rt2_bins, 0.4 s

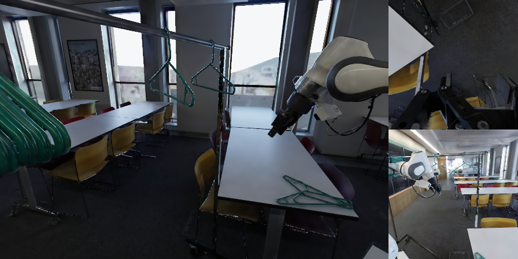R 443 90 522, 45 12 -89, -12 99 7, 62. Camera 52 707 749, 79 -53 -30, -55 -83 1

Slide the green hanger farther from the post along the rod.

0 121 200 182 126 83 109 74
